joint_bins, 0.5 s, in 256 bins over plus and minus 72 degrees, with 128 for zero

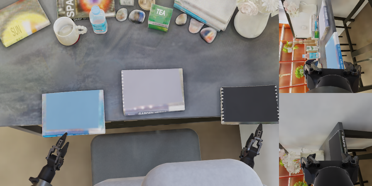R joints -128 82 32 116 115 27 -27, 211 -384 100, 84 -46 -29, -30 7 -95, 88. L joints 121 -34 -20 -101 59 3 -40, 230 292 56, 84 -43 -33, -31 13 -94, 89. Camera 117 36 1325, 20 -1 -98, -7 -100 0

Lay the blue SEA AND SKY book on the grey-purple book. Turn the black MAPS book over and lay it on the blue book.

137 120 121 106 145 123 101 255 116 123 135 148 137 118 109 254
